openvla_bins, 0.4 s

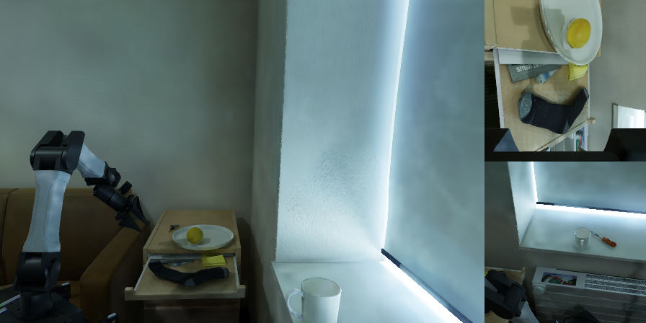R -350 225 1158, 67 64 38, 71 -70 -7, 33. Camera 568, 1 -99 -14

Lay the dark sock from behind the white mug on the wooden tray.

128 128 128 128 128 128 113
